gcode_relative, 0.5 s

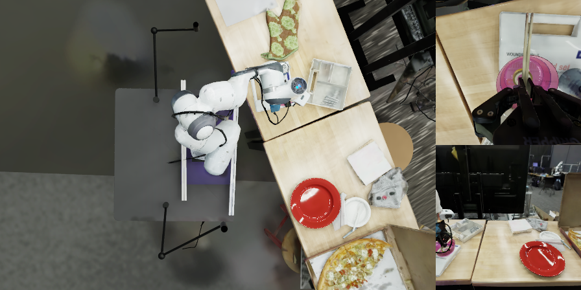R 301 256 82, 0 -1 -100, -21 98 0, 11. Camera -68 25 1988, 3 -1 -100, 100 1 3

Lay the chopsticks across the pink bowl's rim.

G91 G1 X0.3 Y0.0 Z-0.4 A0.0 B0.0 C0.0 S0.0
